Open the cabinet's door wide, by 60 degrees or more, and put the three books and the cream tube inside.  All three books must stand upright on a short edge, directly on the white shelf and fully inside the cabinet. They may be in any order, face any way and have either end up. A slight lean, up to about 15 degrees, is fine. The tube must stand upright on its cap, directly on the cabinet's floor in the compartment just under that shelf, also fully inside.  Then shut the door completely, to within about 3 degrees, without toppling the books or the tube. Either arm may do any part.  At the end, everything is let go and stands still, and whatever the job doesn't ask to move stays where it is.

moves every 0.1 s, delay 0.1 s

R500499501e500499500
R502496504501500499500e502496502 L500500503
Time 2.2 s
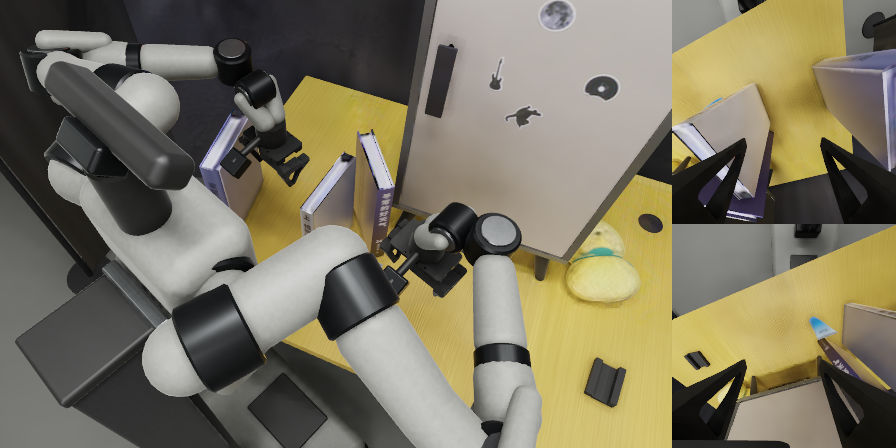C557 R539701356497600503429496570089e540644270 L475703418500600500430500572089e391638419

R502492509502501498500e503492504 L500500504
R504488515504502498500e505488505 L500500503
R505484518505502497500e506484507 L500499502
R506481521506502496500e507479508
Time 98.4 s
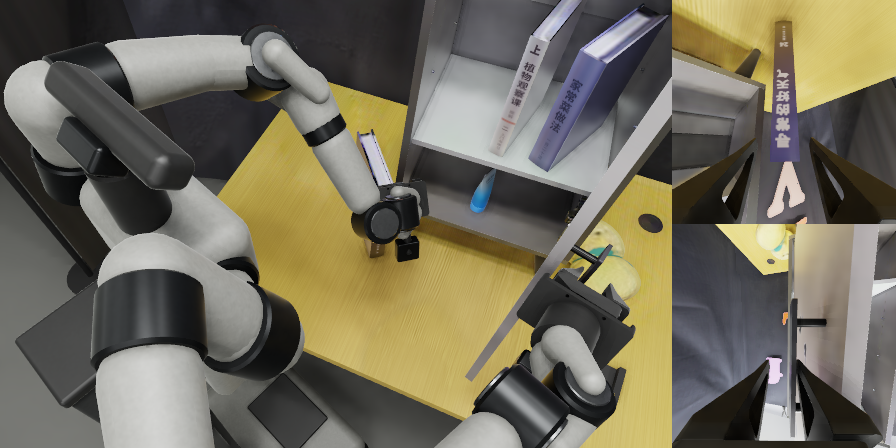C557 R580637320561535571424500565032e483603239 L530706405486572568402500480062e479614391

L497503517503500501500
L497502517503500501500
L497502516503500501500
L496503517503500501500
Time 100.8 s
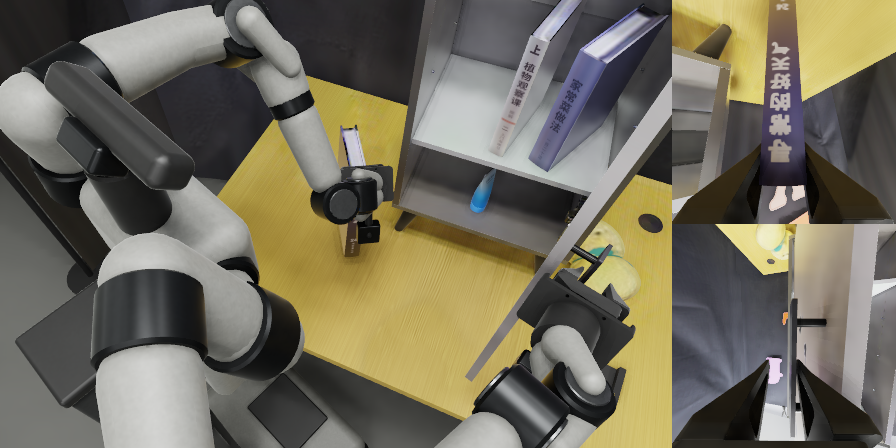C557 R580637320561535571424500565032e483603239 L515702413490569572401496489035e470605399

L493489504502503497490
L490488505502503498490
L489489505502502498490
L490488505502503498490
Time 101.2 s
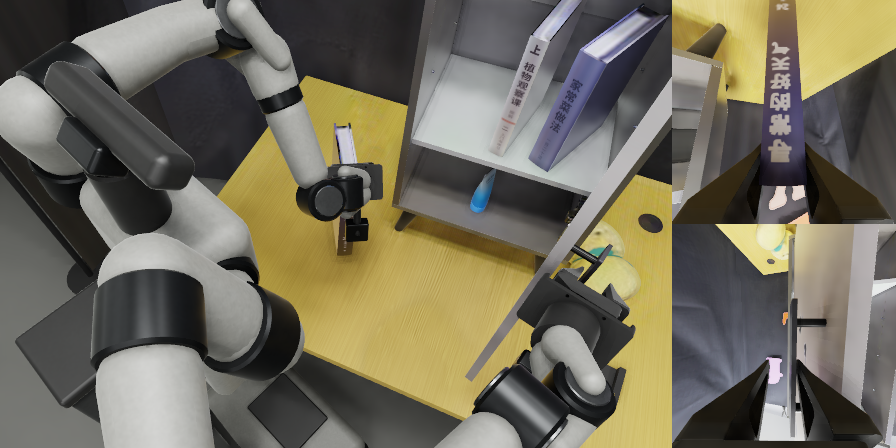C557 R580637320561535571424500565032e483603239 L510701413492569572400497493035e467603400

L490488505503503497490
L495490505502501497490
L495490504502501498490
L493490503502503498490
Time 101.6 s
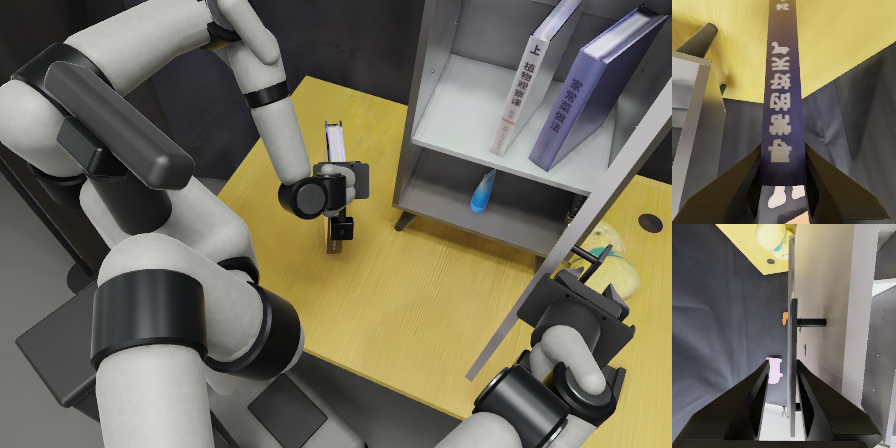C557 R580637320561535571424500565032e483603239 L505700413495569573400497495035e464600402

L492488504502503497490
L490490504502502498490
L492489505502502498490
L495489505502502497490
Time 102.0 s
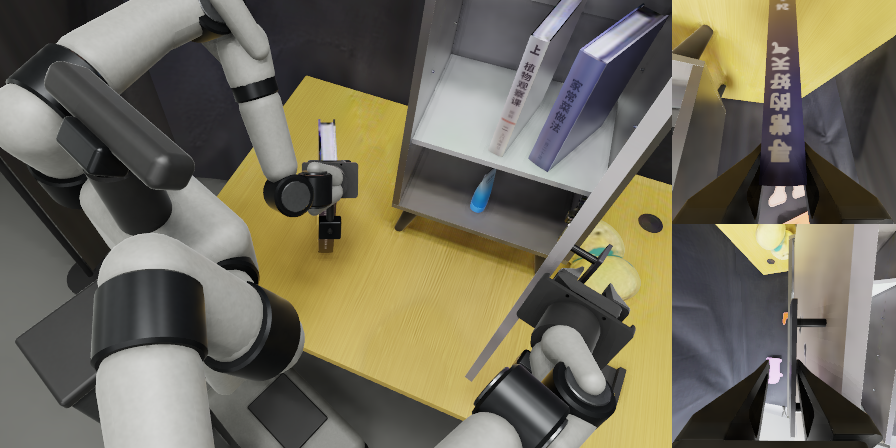C557 R580637320561535571424500565032e483603239 L500699413498568573400497500035e461598402

L496490504502502497490
L497491504502501497490
L497491504
L498490504502501498490
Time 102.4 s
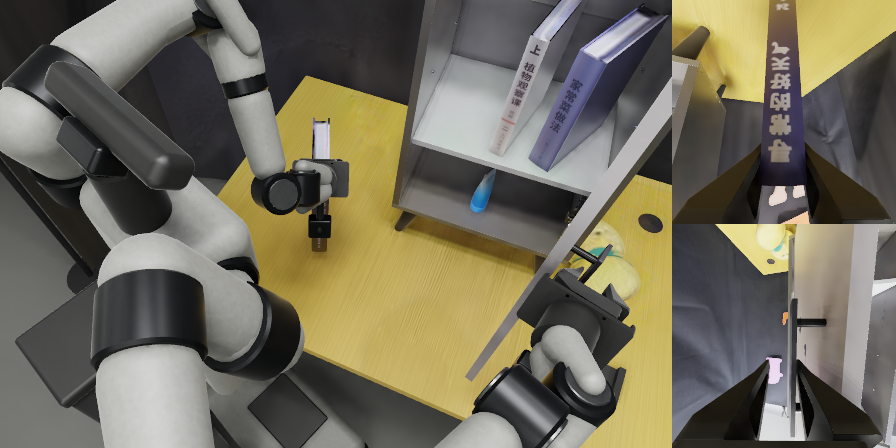C557 R580637320561535571424500565032e483603239 L497698413499569573400497502035e459597403

L498490504502502498490
L499491504502501498490
L500492504501501497490
L500492503501501497490
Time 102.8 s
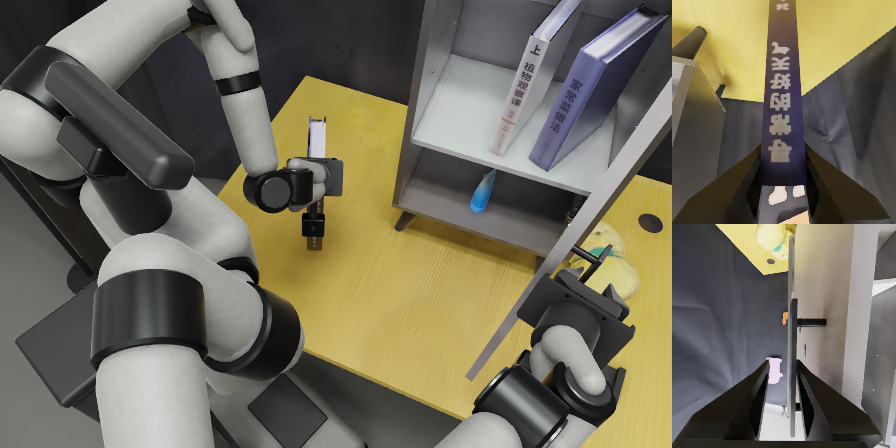C557 R580637320561535571424500565032e483603239 L495697414501569573400497504035e457595403

L499492503
L499492504502501498490
L499491504502501498490
L499491504502501498490
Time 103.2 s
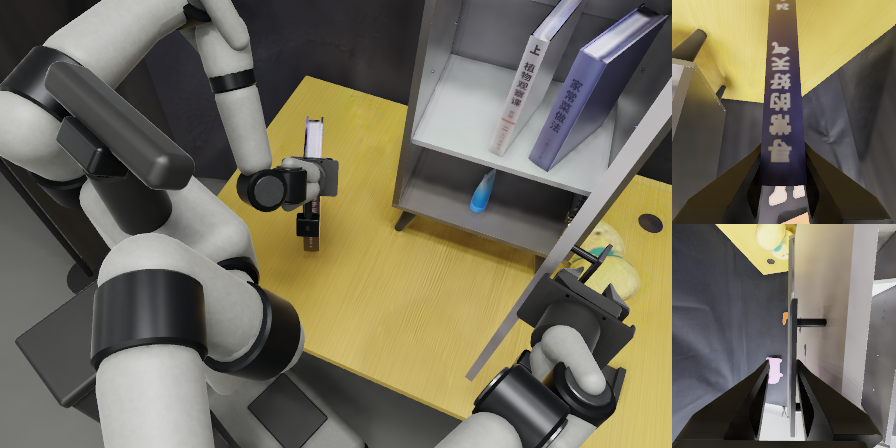C557 R580637320561535571424500565032e483603239 L492697414502569573400497505035e456595404

L500492503502501498490
L500492503502501497490
L500491503502501497490
L500491504502501497490
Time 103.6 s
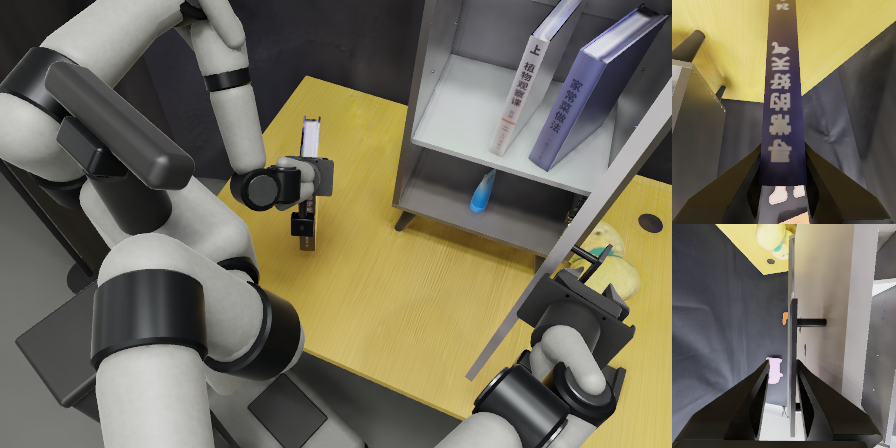C557 R580637320561535571424500565032e483603239 L490696413503569573400497507035e455594404

L502492504
L504493504
L504493504
L504493503
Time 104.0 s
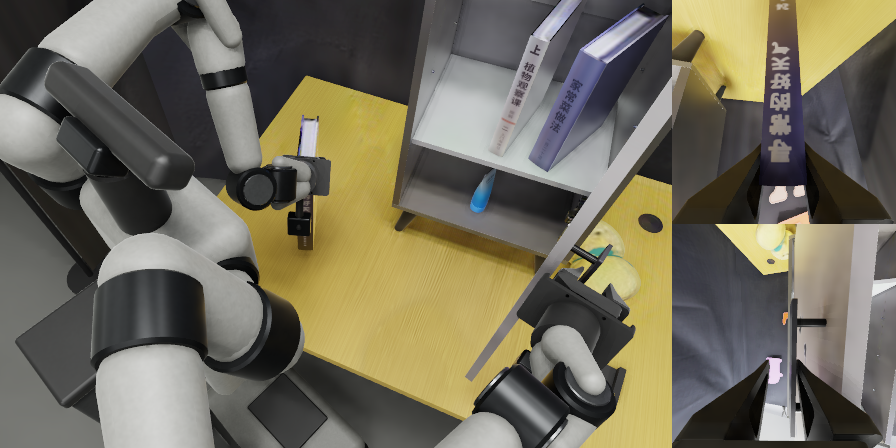C557 R580637320561535571424500565032e483603239 L490696414504569573400497508035e454593404

L504493503
L504494503
L502497501
hold
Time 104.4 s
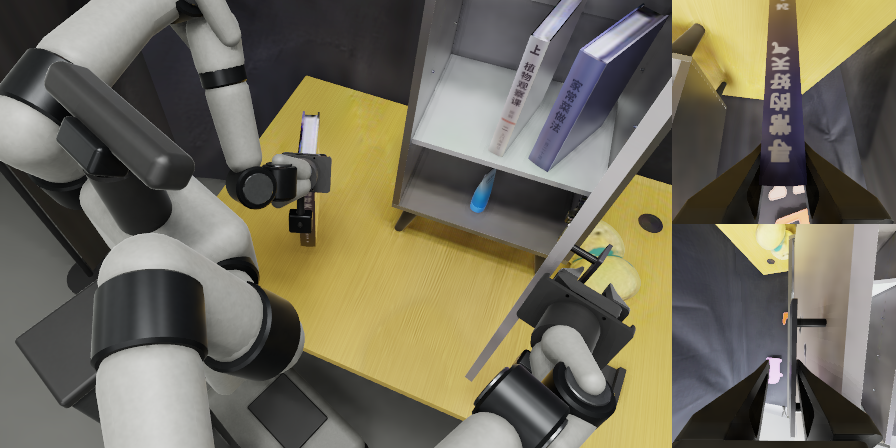C557 R580637320561535571424500565032e483603239 L490694415505567574400499507035e454593404

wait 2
L503500497499500500490e500500500
L510501488496502500490e498500501
L521502474491505501490e497501503
L531501461487509500490e495502506
L536496453485512500490e493503508
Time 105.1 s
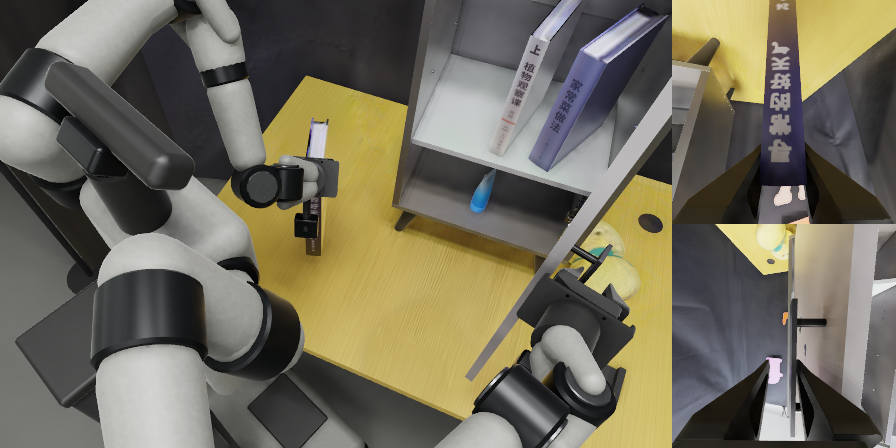C557 R580637320561535571424500565032e483603239 L498694406510574566401500514035e453593405

L539488451485513501490e491503509
L542478450486516500490e490503510
L545467453489518498490e489504511
L542457459493519497490e488504512
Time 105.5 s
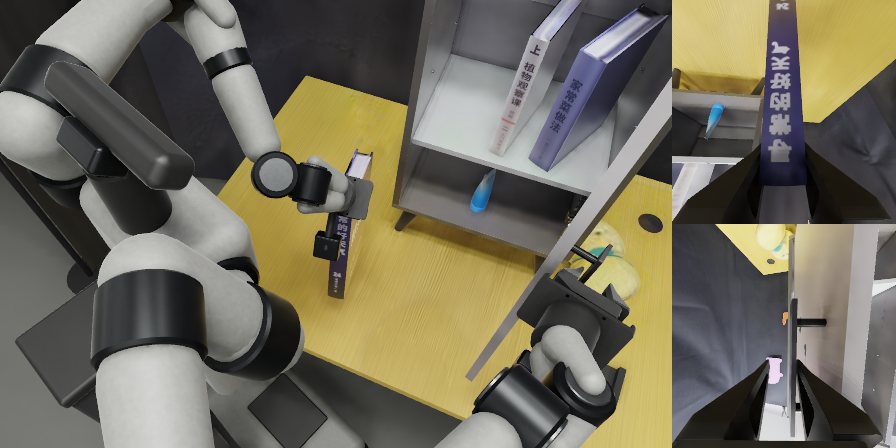C557 R580637320561535571424500565032e483603239 L515686386523585548407505536035e449593408

L539448468497520496490e487504512
L534442478502519495490e485503511
L529438489506517494490e485503511
L523437498510515493490e485503510
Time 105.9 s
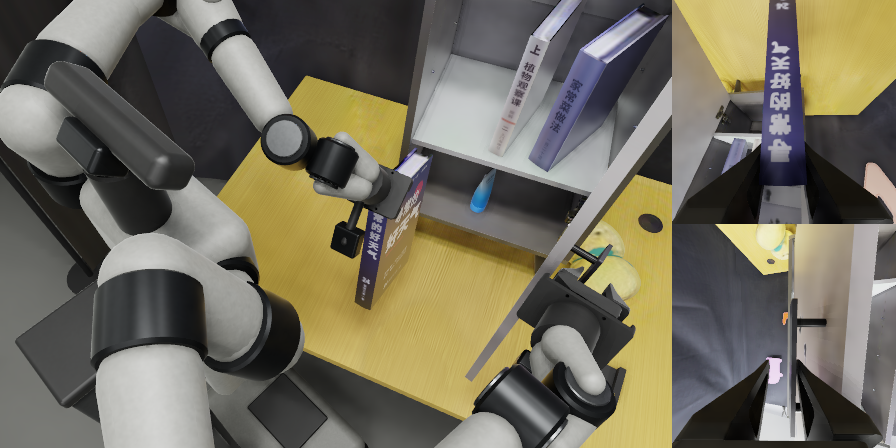C557 R580637320561535571424500565032e483603239 L529663375540582541421509560035e444594412

L517439506513513493490e485503509
L512443512514510493490e486503508
L508448515514507494490e488502507
L505456515513505495490e490502506
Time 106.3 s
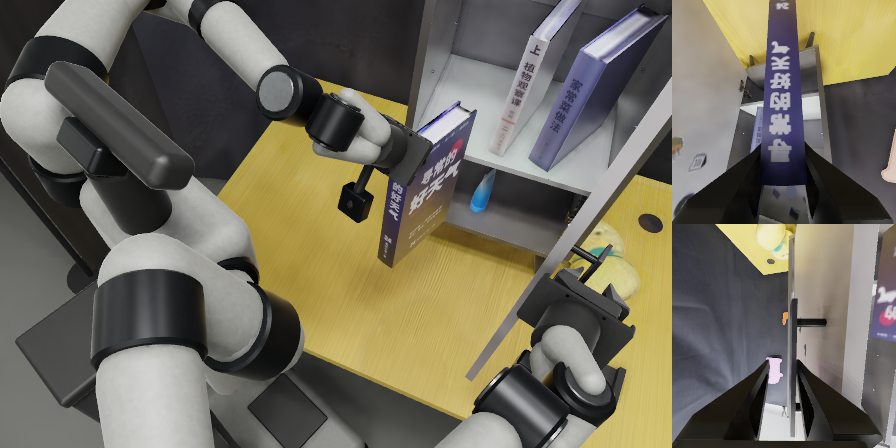C557 R580637320561535571424500565032e483603239 L535641378554569547432504573035e439594415

L503466512510503496490e493502504
L502479508506501497490e495502503
L501489504503501498490e498501501
L501494501
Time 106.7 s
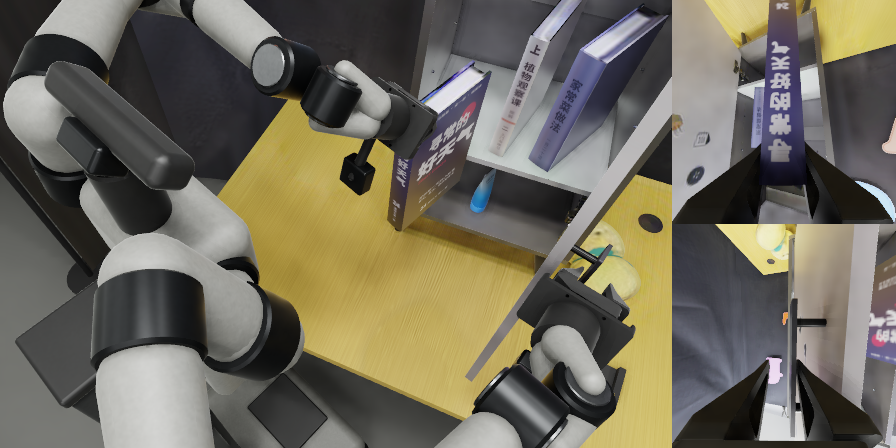C557 R580637320561535571424500565032e483603239 L535633382558563552433500575035e437595416

L501494500
L502494499
L502494499
L502494500
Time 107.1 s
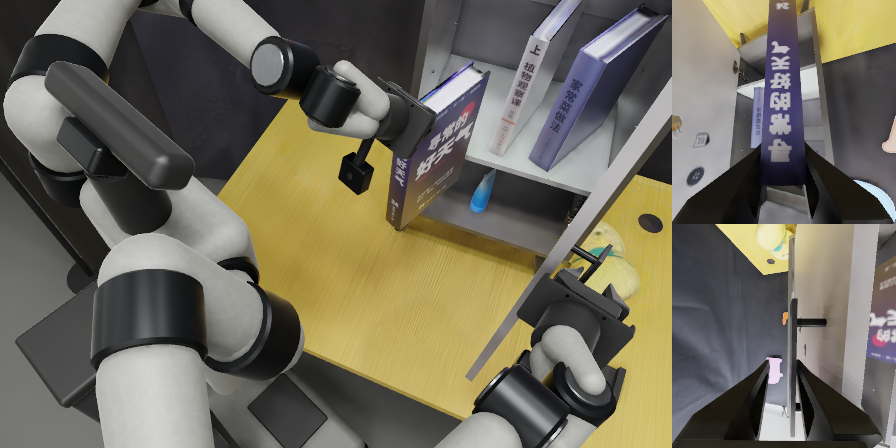C557 R580637320561535571424500565032e483603239 L535633382558563552434499575035e436595416

L501495500
L500498500
hold
hold
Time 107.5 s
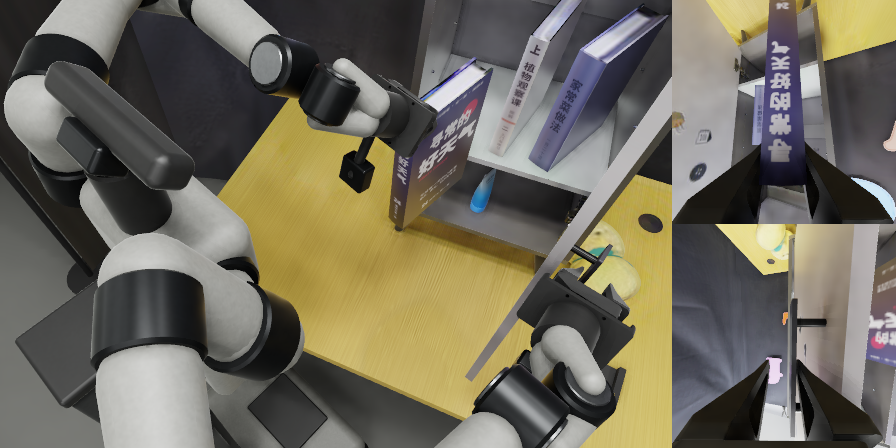C557 R580637320561535571424500565032e483603239 L535632382559562552434500575035e436594416

hold
L503494503
L505489505499499501490
L506487506498498501490e497479489
L507488507499497501490e496474485
L506486505500498501490
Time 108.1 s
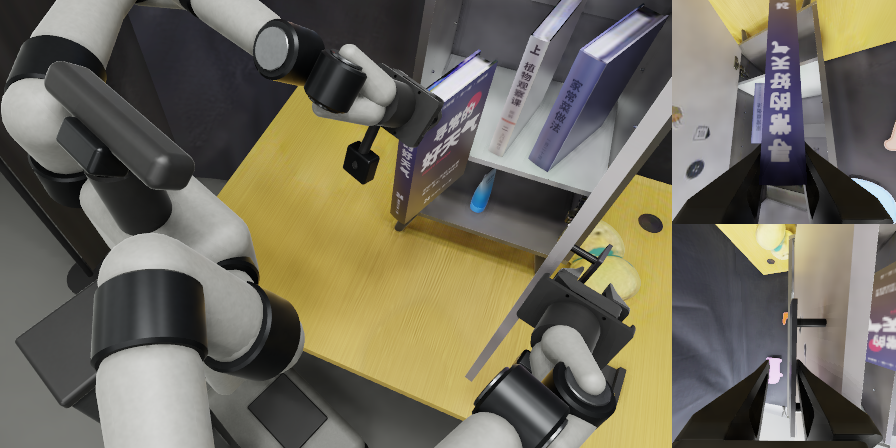C557 R580637320561535571424500565032e483603239 L537627383558564551434500575035e436591414

L504491505
L506494506499498501490e499484488
L508494506499497501490e501481485
L511491509500497500490
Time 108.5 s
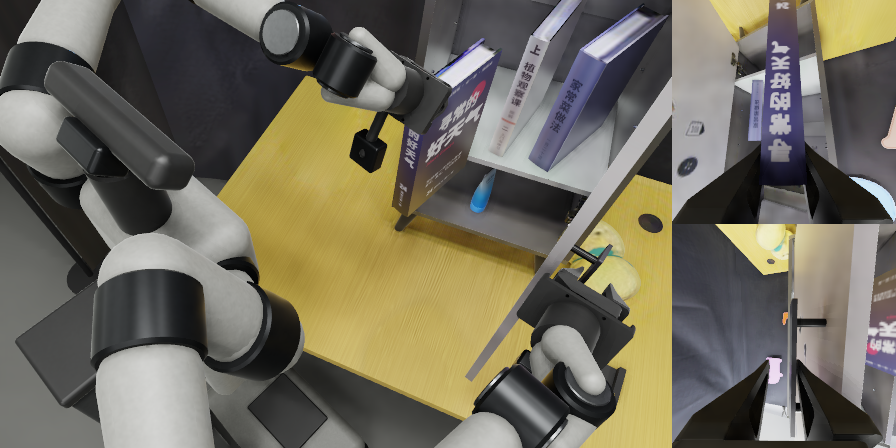C557 R580637320561535571424500565032e483603239 L539624386555565553431499573035e436586411

L511491509500497500490
L510494507499497501490
L511491507499496501490e507488488
L507493505499497501490e503486486
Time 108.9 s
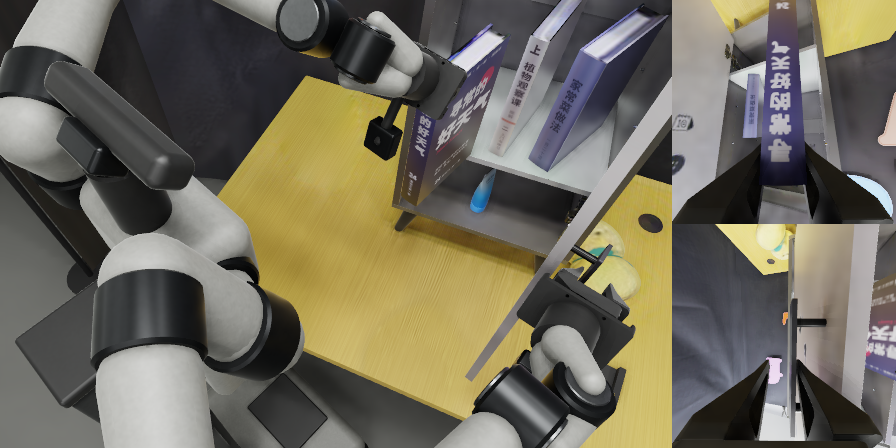C557 R580637320561535571424500565032e483603239 L543621389552566555428499569035e437583408

L508495506500497500490
L509499507500496500490
L511502511500495501490
L511501512500494501490e510493489
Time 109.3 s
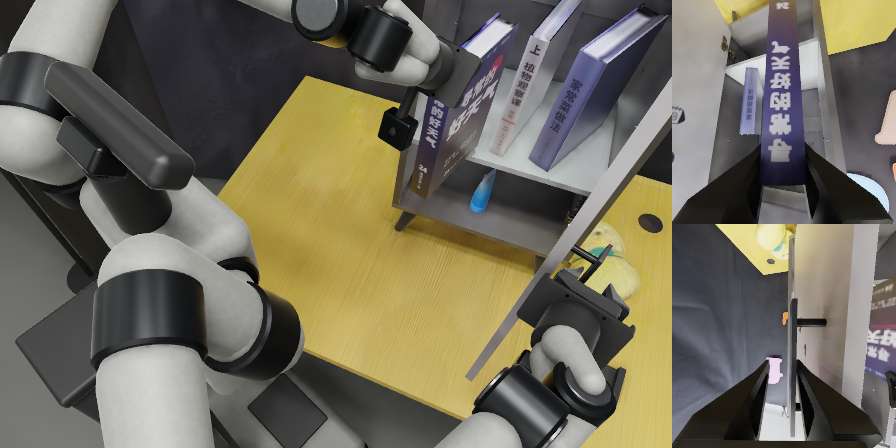C557 R580637320561535571424500565032e483603239 L547619391550565557425499567035e440580405

L512500512500494500490e510492488
L511498510500495500490
L509497506500496499490
L508499507500496500490
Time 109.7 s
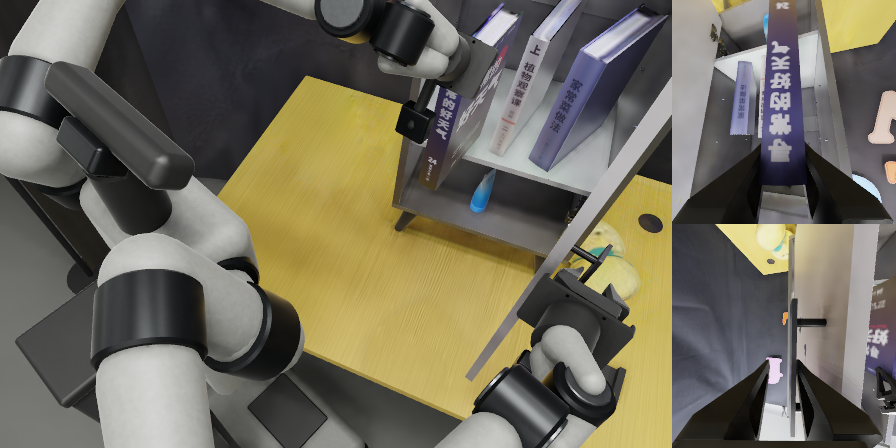C557 R580637320561535571424500565032e483603239 L551619395547565560422499562035e444578402

L510499509500495500490e510494489
L512498513500494500490e511494487
L511498512501494500490
L512498510501495499490
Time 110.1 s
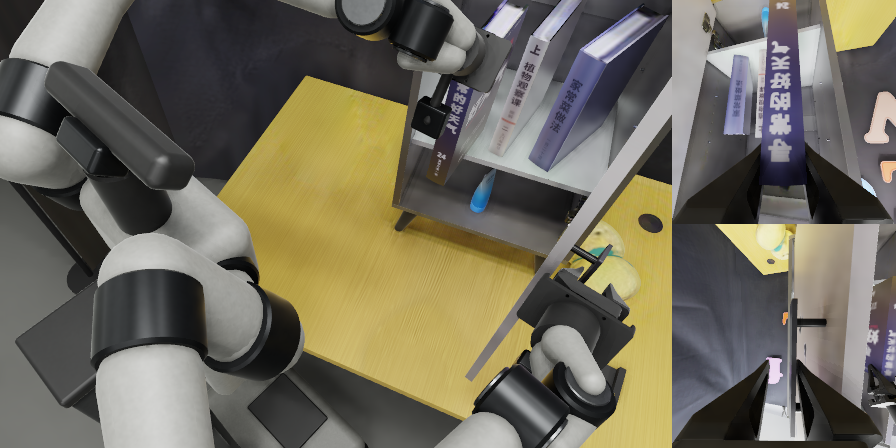C557 R580637320561535571424500565032e483603239 L555618399543565563418499557035e448578399

L511499511501494500490
L507500509500495500490
L506501510500496500490e506496490
L508500513500496500490e507495489
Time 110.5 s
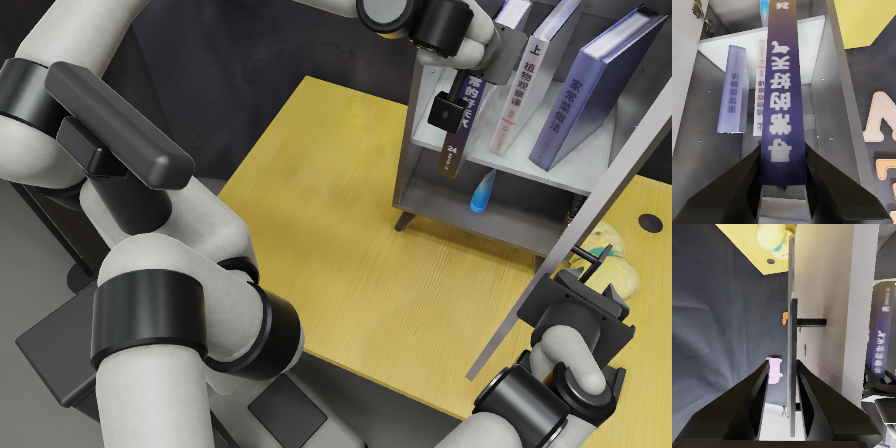C557 R580637320561535571424500565032e483603239 L559619401540565565416499553035e452578397

L509498515501496500490
L509498513500496499490
L509499513500496499490
L510500514500496500490
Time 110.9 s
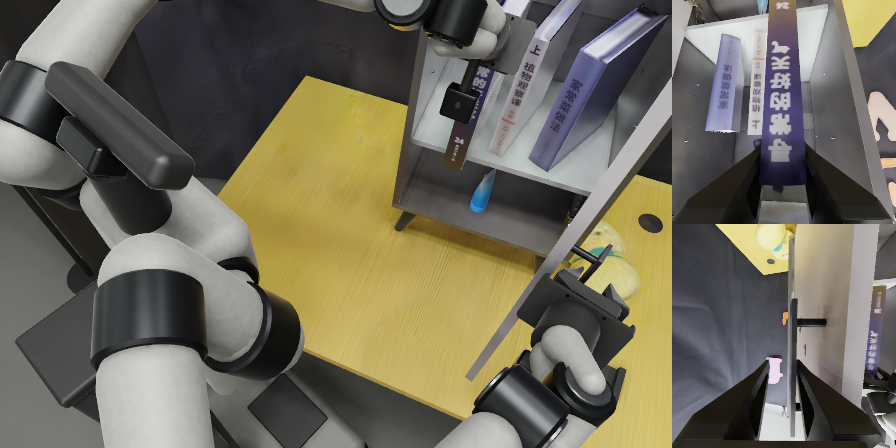C557 R580637320561535571424500565032e483603239 L562618406537564567413499549035e455578395

L507499509
L505498510e505497492
L505499513501498500490e504497492
L505498517
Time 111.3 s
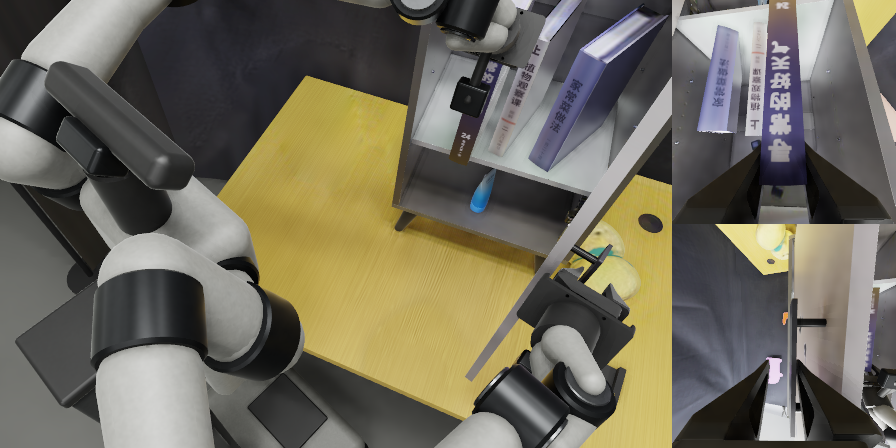C557 R580637320561535571424500565032e483603239 L565618410536565567412499548035e457579394

L505499517
L506501517500498500490
L506501516
L505499510
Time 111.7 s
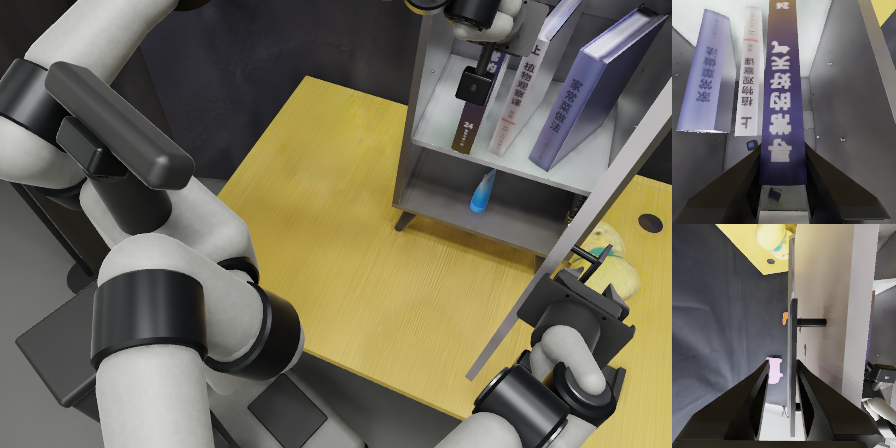C557 R580637320561535571424500565032e483603239 L567618416534564568411498546035e459580393

L504498511
L504498513
L504499517
L503499517
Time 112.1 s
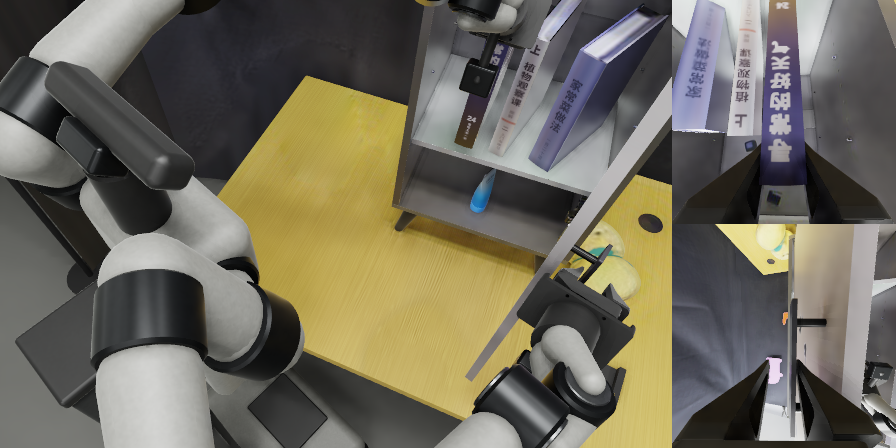C557 R580637320561535571424500565032e483603239 L569618420535564568411498546035e461582394

L503499516
L504499513
L503499511501500499490
L502502508
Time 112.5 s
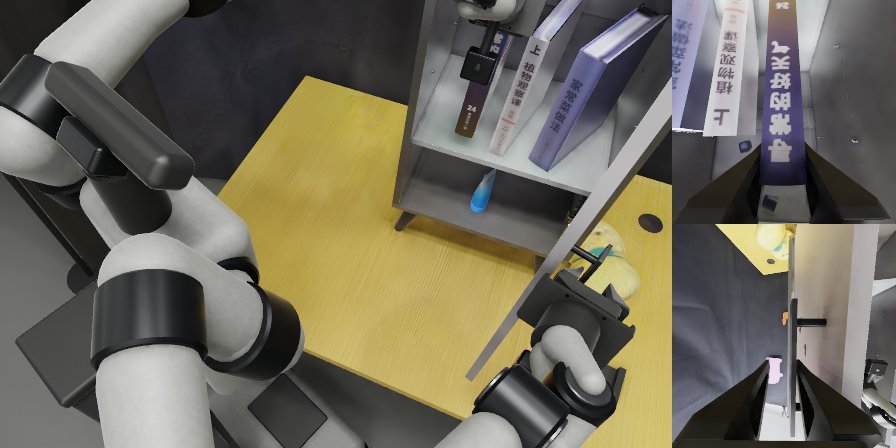C557 R580637320561535571424500565032e483603239 L570618426534564569411499546035e462583394

L501505506
L500507507
L500507508
L499506508
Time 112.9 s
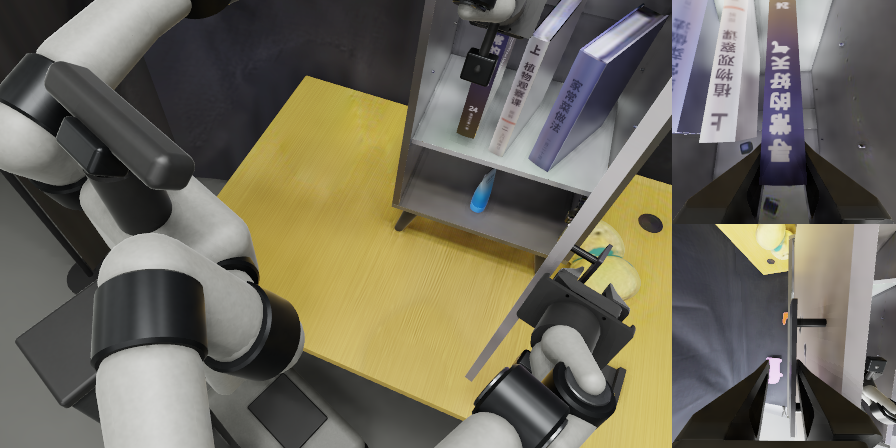C557 R580637320561535571424500565032e483603239 L571620426536564568412499547035e462584395

L499504507
L499504504
L499504503
L498505502
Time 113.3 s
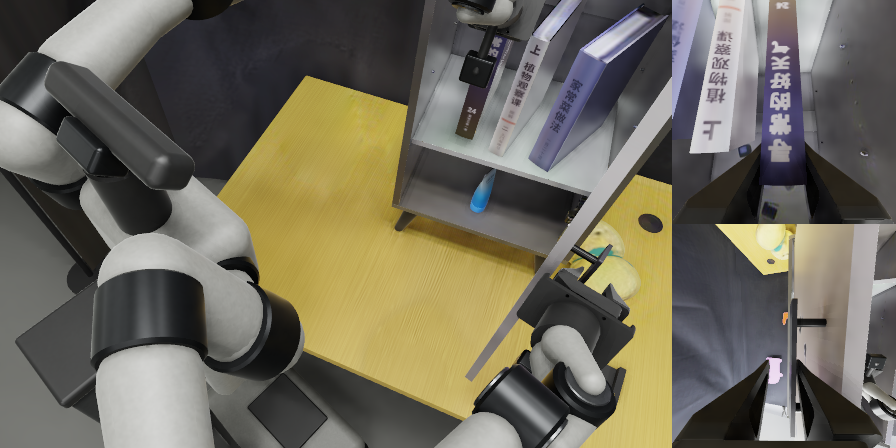C557 R580637320561535571424500565032e483603239 L570622427535564568411499546035e462585395

L498505501
L498505501
L498505502
L497505503
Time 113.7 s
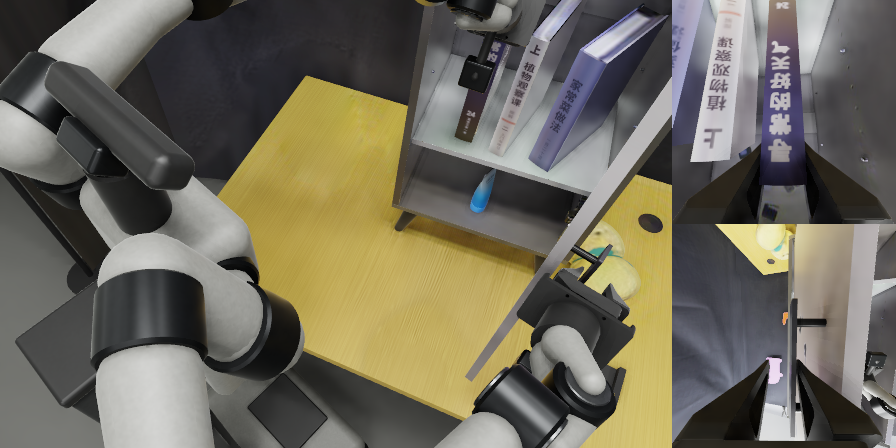C557 R580637320561535571424500565032e483603239 L570624426535564568412499547035e462585396

L496505503
L497505503
L497506502
L497506502
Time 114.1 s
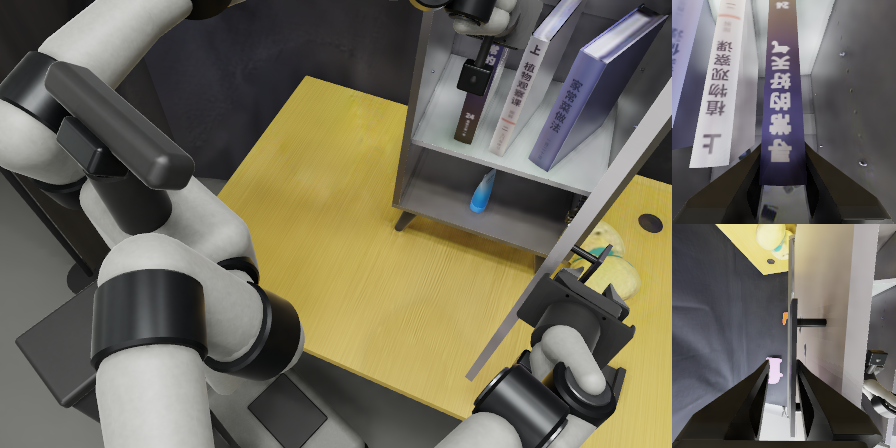C557 R580637320561535571424500565032e483603239 L570624427535563569411499546035e462585396

L498505501
L498505501
L498506501
L498506501
L498505501
